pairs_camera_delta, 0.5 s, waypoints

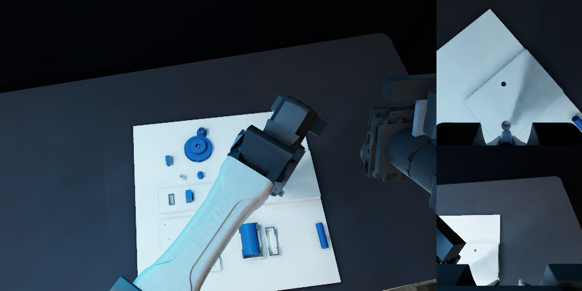R 245 14 597, -8 -34 94, 99 -9 5, 26. L 89 73 727, 22 9 97, 83 51 -24, 13. Camera 769, 0 -42 -91

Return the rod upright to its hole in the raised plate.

R: position x=+0 y=+0 z=+0 rotation rx=-0.1 ry=+0.0 rz=-0.1 grip=-1 | L: position x=+0 y=+3 z=+15 rotation rx=-0.6 ry=-0.5 rz=-0.3 grip=-13
